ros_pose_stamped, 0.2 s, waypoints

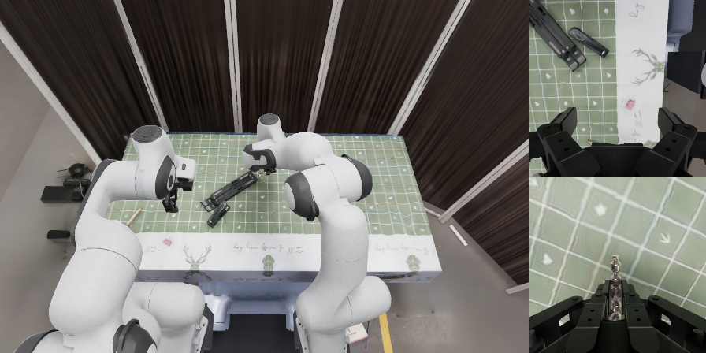R 603 -62 73, 0 0 -100, -93 -38 0, 11. L 334 243 316, 1 0 -100, -100 3 -1, 85. Camera -157 -23 1219, 54 -2 -84, -1 -100 2
right_pose: {position: {x: 0.6027, y: -0.0618, z: 0.0729}, orientation: {x: 0.830, y: -0.558, z: 0.000, w: 0.003}}
right_gripper: {position: 0.0109}
left_pose: {position: {x: 0.3335, y: 0.2435, z: 0.3160}, orientation: {x: -0.695, y: 0.719, z: -0.002, w: 0.004}}
left_gripper: {position: 0.0849}

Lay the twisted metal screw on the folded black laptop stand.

right_pose: {position: {x: 0.5913, y: -0.0343, z: 0.0780}, orientation: {x: 0.830, y: -0.558, z: -0.001, w: 0.003}}
right_gripper: {position: 0.0000}
